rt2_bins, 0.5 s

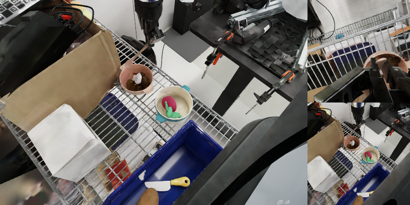R 608 -219 154, 0 0 -100, 24 97 0, 13. Camera 893 129 611, -30 -34 -89, -76 65 0

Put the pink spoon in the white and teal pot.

0 127 128 128 128 128 128 255
